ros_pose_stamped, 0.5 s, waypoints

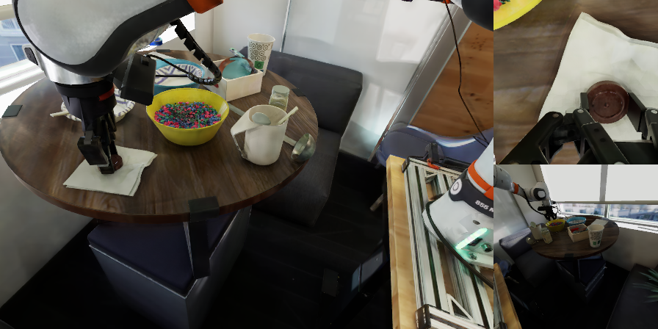R 703 276 15, -1 1 -100, -57 82 1, 44. Camera 352 534 364, 22 -71 -66, -92 -38 10
pose: {position: {x: 0.7027, y: 0.2761, z: 0.0154}, orientation: {x: 0.297, y: -0.955, z: -0.007, w: 0.001}}
gripper: {position: 0.0442}

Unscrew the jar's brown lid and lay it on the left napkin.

pose: {position: {x: 0.7013, y: 0.2726, z: 0.0171}, orientation: {x: 0.299, y: -0.954, z: 0.000, w: 0.004}}
gripper: {position: 0.0105}
